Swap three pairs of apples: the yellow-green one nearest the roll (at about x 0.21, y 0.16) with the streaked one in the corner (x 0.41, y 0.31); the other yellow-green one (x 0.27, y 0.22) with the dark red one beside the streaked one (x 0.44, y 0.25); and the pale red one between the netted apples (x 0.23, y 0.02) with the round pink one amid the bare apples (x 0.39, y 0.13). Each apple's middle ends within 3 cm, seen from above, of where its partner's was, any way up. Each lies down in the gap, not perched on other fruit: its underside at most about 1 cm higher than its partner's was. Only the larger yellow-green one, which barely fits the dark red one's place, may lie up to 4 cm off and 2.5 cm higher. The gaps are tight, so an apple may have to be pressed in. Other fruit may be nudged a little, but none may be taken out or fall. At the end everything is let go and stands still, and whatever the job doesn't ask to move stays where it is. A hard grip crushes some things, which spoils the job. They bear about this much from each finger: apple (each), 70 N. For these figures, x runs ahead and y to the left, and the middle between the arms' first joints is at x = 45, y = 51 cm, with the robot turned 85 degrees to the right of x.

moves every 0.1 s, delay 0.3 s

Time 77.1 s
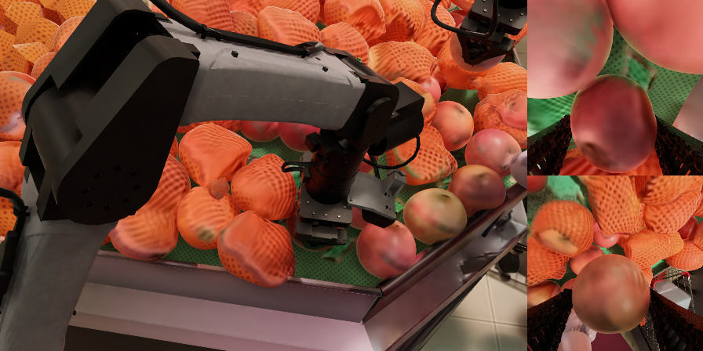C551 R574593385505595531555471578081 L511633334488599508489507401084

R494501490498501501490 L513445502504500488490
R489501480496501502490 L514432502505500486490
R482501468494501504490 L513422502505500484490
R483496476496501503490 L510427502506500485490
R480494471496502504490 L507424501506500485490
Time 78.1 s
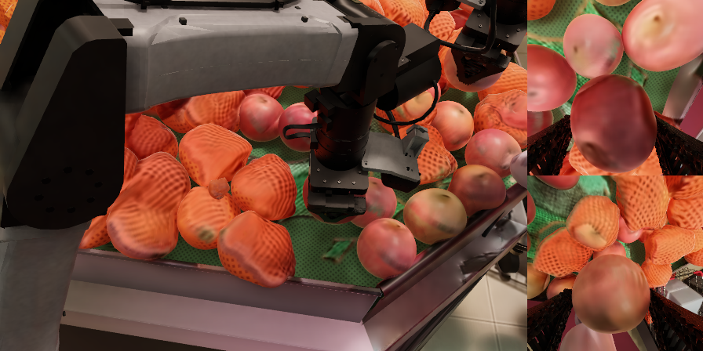C551 R567594370502597522556480580081 L516612335505599514491514401084

R472503451487503507490 L460447487499502489490
R469504452487503507490 L457456485498502489490
R467505452486503506490 L457461486499503489490
R464504455486504506490 L457467487499503488490
R462505457486504506490 L457470489500503487490
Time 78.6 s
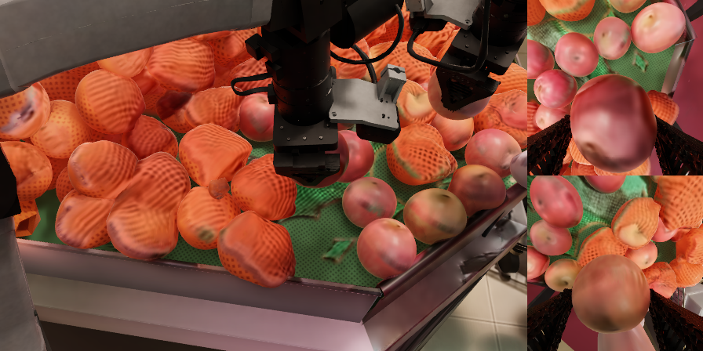C551 R558594357497599514558490581081 L506597337514598517494518402084

R462505457485505506490 L458473490500504487490
R463505456484505506490 L460475491501505486490
R463505456484505506490 L463476492501505485490
R464504455484505506490 L464476492502506485490
R464506455484505506490 L466476492503506484490
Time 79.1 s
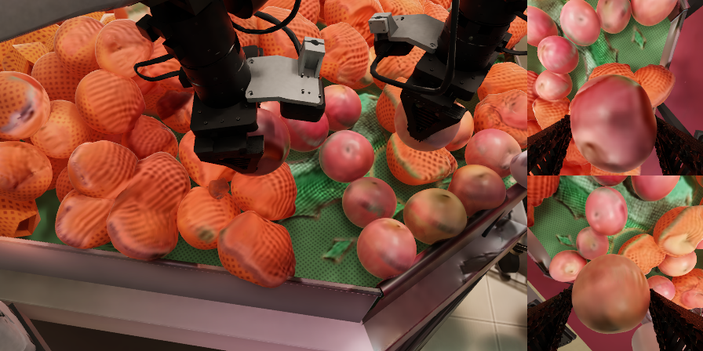C551 R542595345491600503558503581081 L484591337522596515498516401084

R464506455483505506490 L467477491503507484490
R465511456483505505490 L467477489503508484490
R465514457483505505490 L468478488503508484490
R467520459483506505490 L473479485502508485490
R468524465484506505490 L479481483502509486490
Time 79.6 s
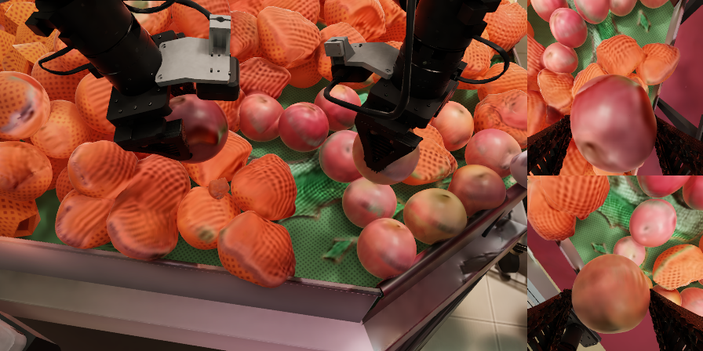C551 R528598334485599493559514580081 L468588340531593517501518402084

R474531475488505505490 L493482481502509488490
R480537482491505504490 L503484481502508489490
R487543489493504503490 L510484481502507490490
R490543493495503502490 L510484482501505491490
R491532496496502502490 L508485483501504492490
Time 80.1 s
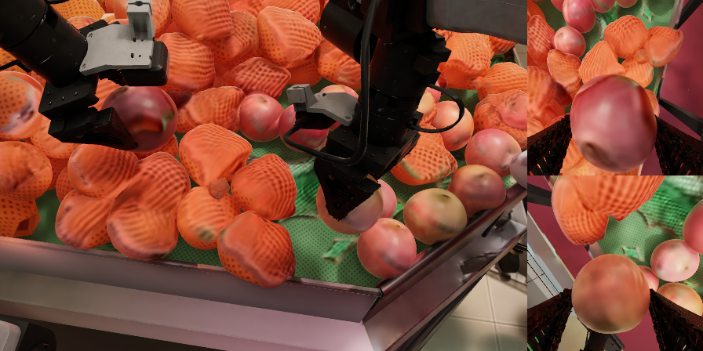C551 R519608323481596481560527575081 L457586341538591517500519402084

R491530496495502502490 L508485484501503492490
R492529495494501501490 L507487486501502493490
R495527492493501500490 L506491490500502494490
R496527490492501500490 L504497495499501496490
R496524490493501500490 L503501499
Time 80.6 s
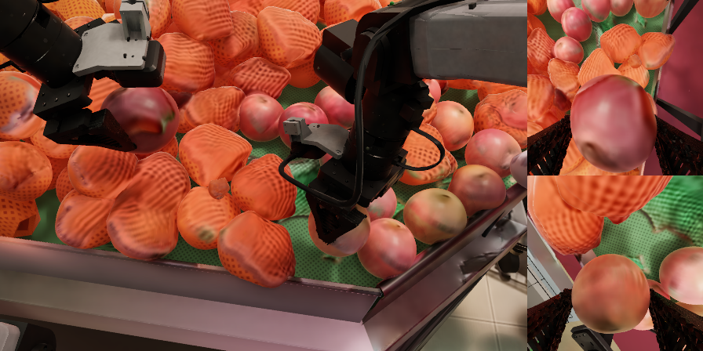C551 R517618324478596483561527575081 L458583338543589517497521402084

R497524489492501499490 L501501501
R498523488491501498490
R499523487491501498490 L500501502
R500522486491501498490 L500501502
R501522485491501497490 L500501502
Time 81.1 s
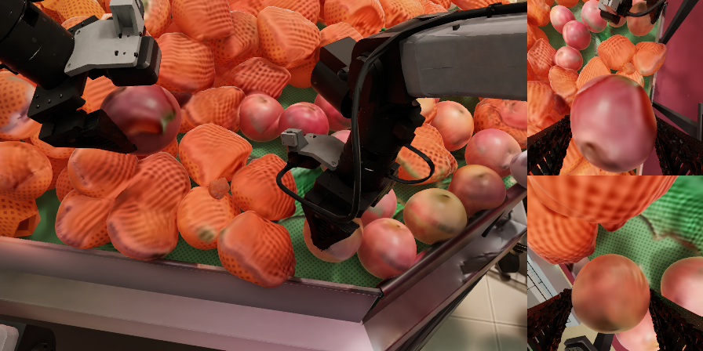C551 R516623324477596484560527575081 L459582336547587516497520402084

R502522485491501497490
R503520484490501497490
R503517485491501497490
R503514486491501497490
R503514486491501497490
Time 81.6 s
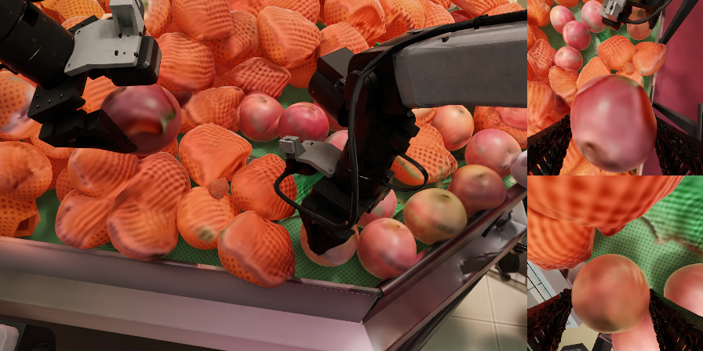C551 R515627324476596484560527575081 L459582336547587516497520402084

R503513486491501497490
R503513486491501497490
R503511487492501497490
R503507489494501497490
R503503491495500498490
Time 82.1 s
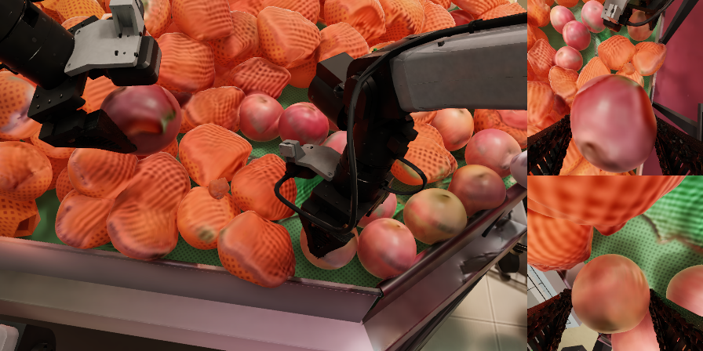C551 R515629324476596483560529574081 L459582336547587516497520402084

R503501493496500498490
R503501493496500498490
R503501493496500498490
R503501493496500498490
R503501493496500498490
R503501493496500498490
R503501493497500498490
R503501493497500499490
R503501493497500499490
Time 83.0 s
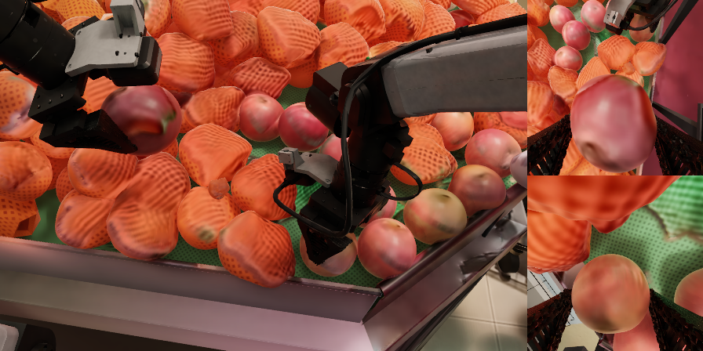C551 R515630323477595480561530573081 L459582337547587516497519402084

R503501493497500499490
R502500488497500499490
R502501483497500499490
R502501484497500499490
R502501484
R502501486497499499514
R502500487498499499514
R502500489498499499510
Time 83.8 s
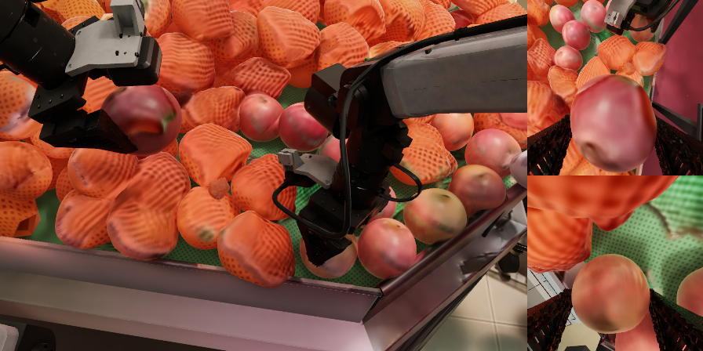C551 R515630322478595480562530572082 L459582337547587516497519402084

R503501492
R503501493
R503501493
R504501493
R504501493
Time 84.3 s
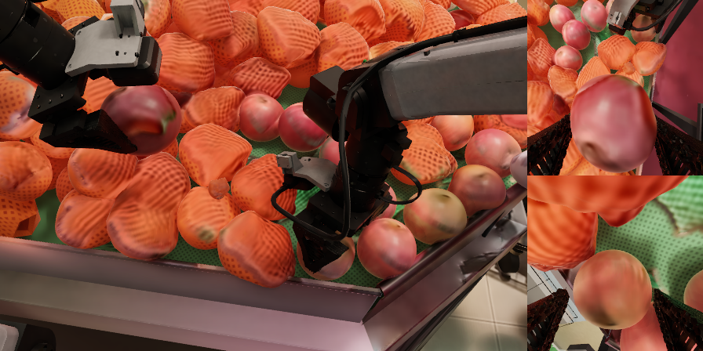C551 R515630321477595478562531572093 L459582337546587516497519402084

R504491493
R505481494
R506468495
R509457499
R515450504502504499500
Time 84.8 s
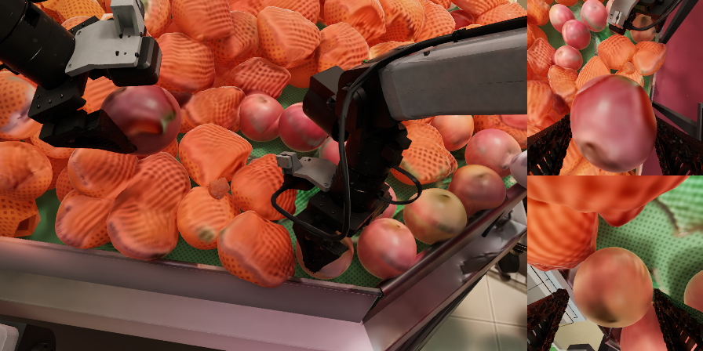C551 R515629319478595477561532573093 L459582337546587516497519402084

R518448514506508499500
R524454525511514499500
R527459536516519499500
R530464543520521498500
R531467547522521496500
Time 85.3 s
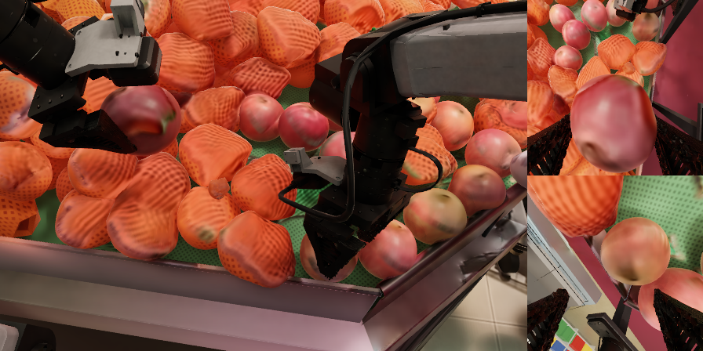C551 R522617312482592465568537563093 L459582337546587516497519402084

R534471550523522495500
R536475551524522494500
R539478551524522494500
R540481552525522493500
R542484552525522492500
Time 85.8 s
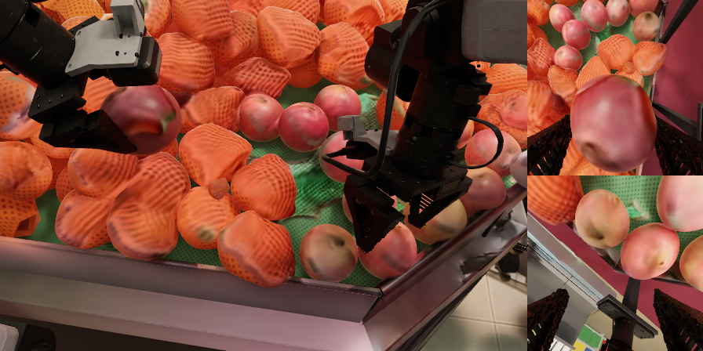C551 R533610316482594470584530544093 L459582337546587516497519402084

R541487552525521491500
R533488548524515493500
R530491546524514493500
R528493546524513493500
R528494546524513492500
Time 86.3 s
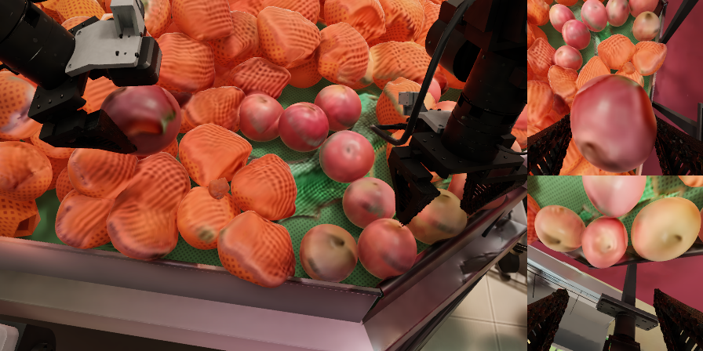C551 R547609321484596478596520521093 L459582337546587516497519402084

R526494547524511492500
R521497546525509493500
R518499545525508493500
R516500544524508494500
R515498546525507494500
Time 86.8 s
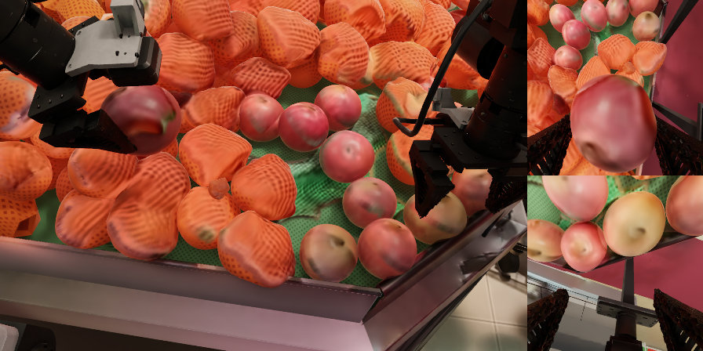C551 R552610322487597480598515509093 L459582337546587516497519402084

R515498547525507494500
R515498546525507494500
R514495546525505494500
R513492545525504495500
R513490545525503495500
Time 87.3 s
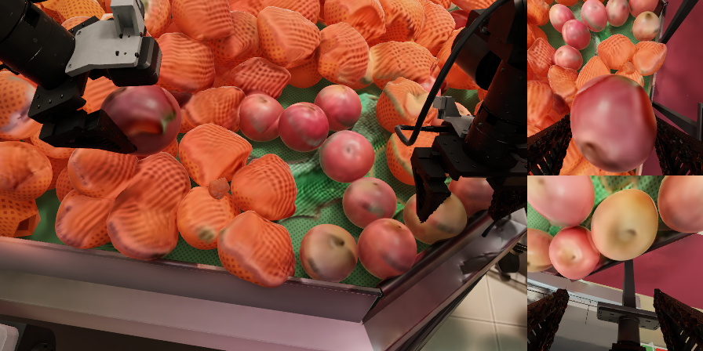C551 R553614322489598481599512503093 L459582337546587516497519402084

R512489544524502496500
R512489544524502496500
R512489544524502496500
R510490542522501496500
R507493537518501497500
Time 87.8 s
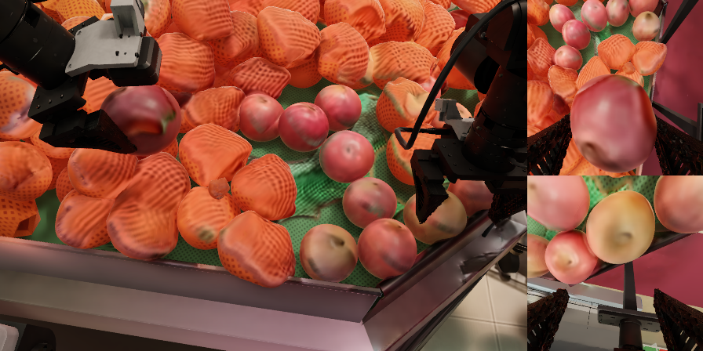C551 R554614323490598485599510501093 L459582337546587516497519402084

R503496532514500498500
R500497527512500500500
R499496523510500501500
R498496518508500501500
R498497512505500501500
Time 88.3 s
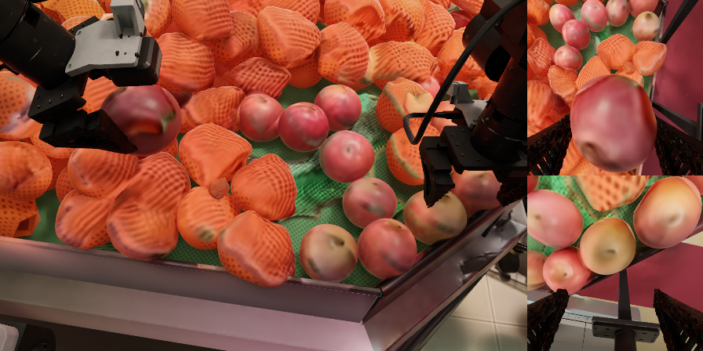C551 R557613329494600497600506501093 L459582337546587516497519402084

R498499506
R498500502
hold
hold
R499501498
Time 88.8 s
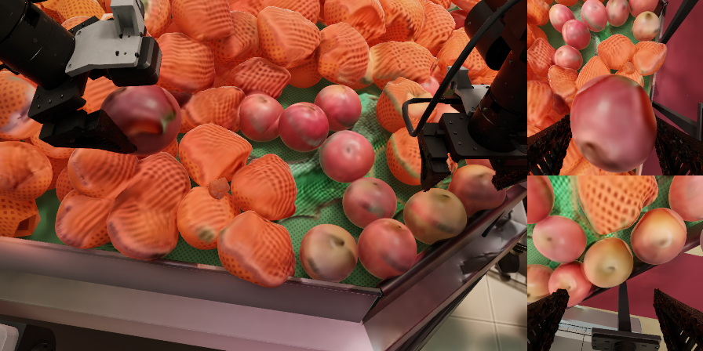C551 R557612333493600503600507501093 L459582337546587516497519402084

R499501498
R499501498
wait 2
R496511499501498497500
R493520499502498493500
R492531498503497489500
R493539495503498487500
R500539498502500490500
R504536502502502493500
R507534504501502495500
R506534501500501496500
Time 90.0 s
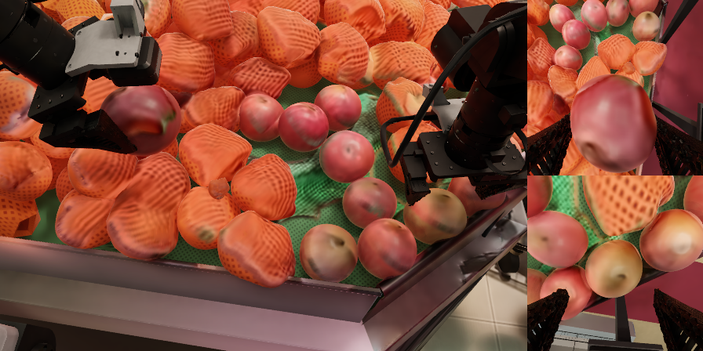C551 R553621332502600507600498506093 L459582337546587516497519402084

R505527498499501497500
R505519497498501497500
R505513496498501497500
R505512494497501497500
R505512493497501497500
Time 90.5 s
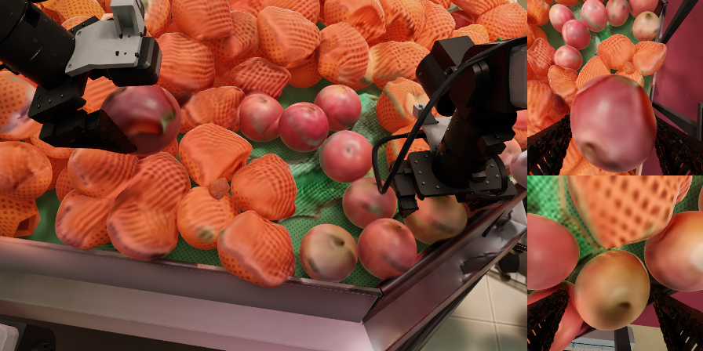C551 R553627334503600509600497505093 L459582337546587516497519402084

R505512492497501497500
R505511492497500497493
R503507494498500498493
R502503498499500499486
R501501499500500499486
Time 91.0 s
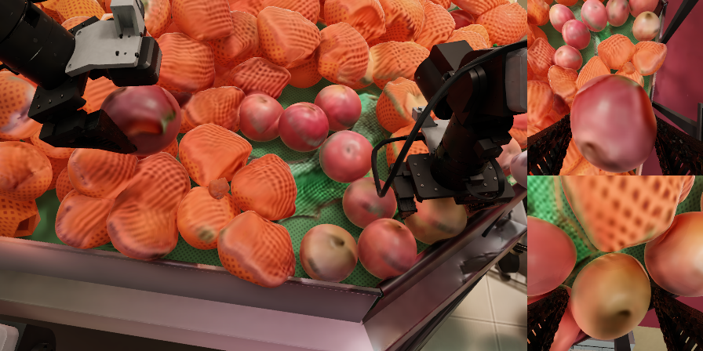C551 R554630333505600508600495505091 L459582337546587516497519402084

R501501499500500499486
R501501499500500499493
R501501499500500499493
R501501499499500499493
hold
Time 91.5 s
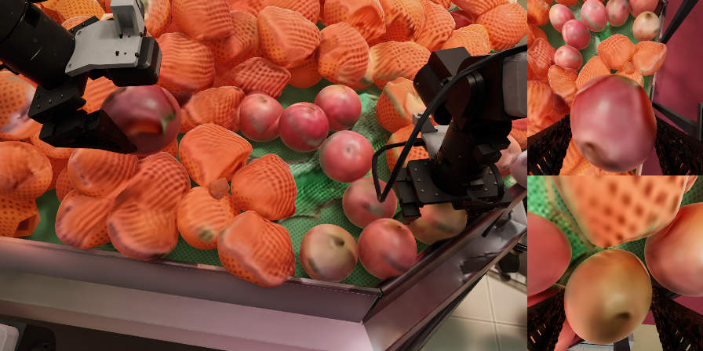C551 R555630333505600507600495505086 L459582337546587516497519402084

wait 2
R501489499
R501478499
R501464501 L511501500499499500490
R501450501 L522503500498498500490
R501440501501497500490 L534504500496496501490
R500436501503495501490 L540506502496493500490
R501434500505490501490 L541506504496491501490
R502433500506485500490 L541504507497489500490
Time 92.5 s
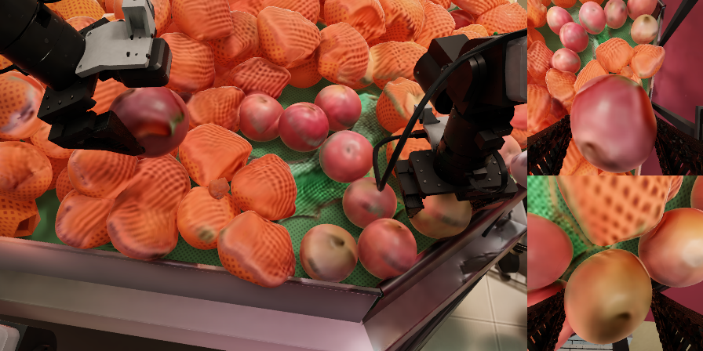C551 R555624334508600505600492505086 L464583335546588513496517402084

R505436506506481500490 L541504509497488500490
R507438511506478499490 L542502511498488500490
R510449523507477499490 L544498512499488499490
R513460531507478499490 L546494513500489498490
R514473537506478498490 L547492513501489498490
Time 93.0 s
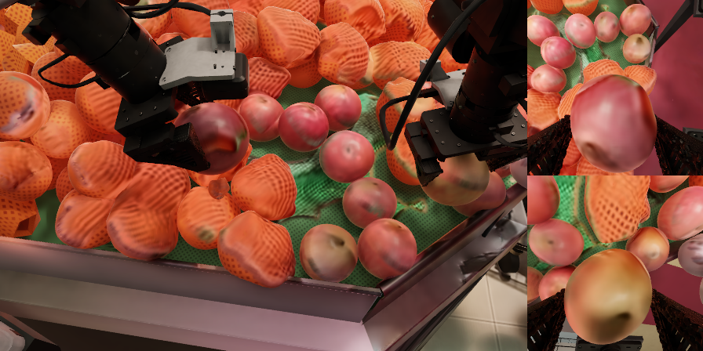C551 R556606337508599510598490518086 L481588332542590506501506400084

R514480541505478498490 L547493513501489498490
R513481544506478499490 L547494512501489498490
R512477547508478500490 L547495512500489498490
R511475549510478500490 L547495512500489498490
R509475550511477501490 L548495511500490497490
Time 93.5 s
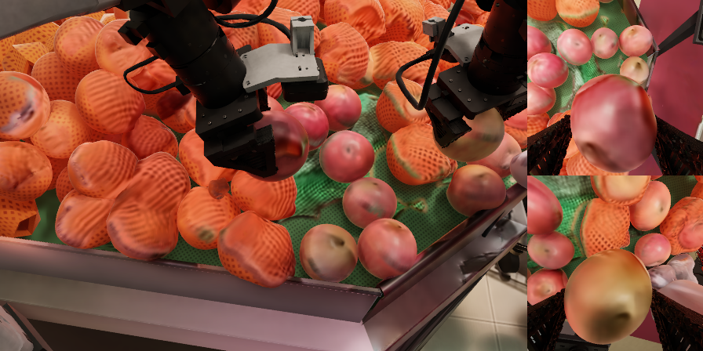C551 R563600351510598515590485541086 L500591332540592503510499400084

R508475552511477501490 L548497510501490497490
R508475554512477502490 L548498510501490497490
R507474555512477502490 L548501511500490497490
R507474553512477503490 L548503512500491497490
R505474549512479503490 L547505512500491497490
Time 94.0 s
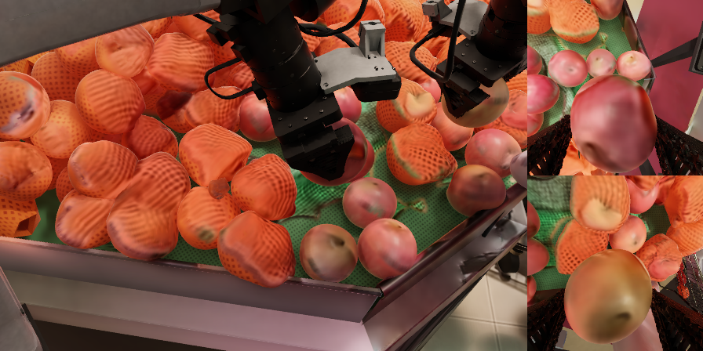C551 R570599368511598519578480559086 L517594332538593501518493402084

R503474542511480504490 L547506510500491497490
R499476528509485504490 L547506509500491497490
R495476517507488505490 L547506509500491497490
R492477508506492506490 L546508509500492498490
R492477506506494506490 L544510508499492498490
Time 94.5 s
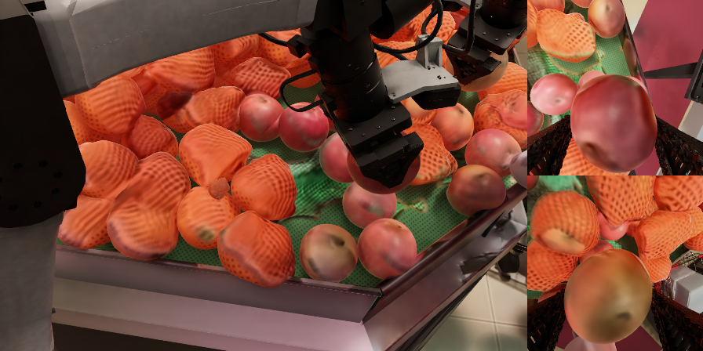C551 R574598382509596526566474571086 L534601333537593498526487404084

R493478506507495506490 L536516506499493499490
R493478507507495506490 L527523504499494501490
R494479507507496506490 L517528503500495501490
R495481506506498504490 L514529505502496499490
R496488502504499503490 L512527507503498498490
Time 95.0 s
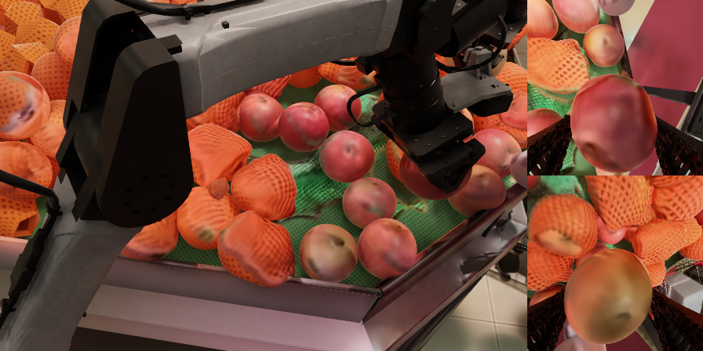C551 R573598383506596527563475573086 L548608335538592497532483407084

R497492500 L511528508504498497490
R498494499 L511517508505499496490
R500494499 L510516508505499497490
R500494499 L510514508505499497490
R501494499 L511509508505499496490
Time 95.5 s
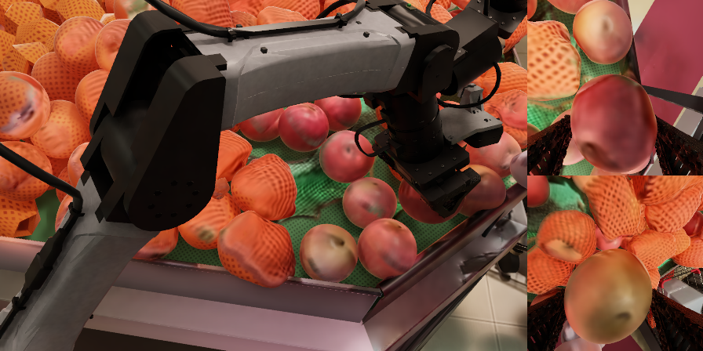C551 R572595385502595531563475574086 L549621334536593495535482408084

R501495499 L508514507504499498490
R501496499 L507514506504499498490
L507514506504499498490
L506512505504499499490
R501503500 L507510506504499498490
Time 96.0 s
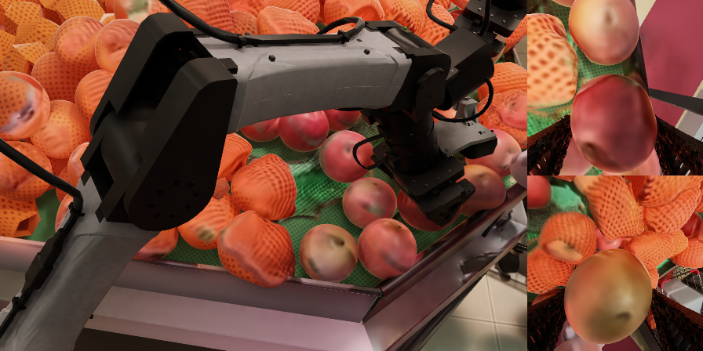C551 R572593384502595532563474573086 L550625335538593496535482408084

R501503500 L507510506504499498490
R501503500 L506511506504499499490
R501503500 L505512505504500499490
R501503500 L504512505504499499490
R501503500 L504510505503499500490
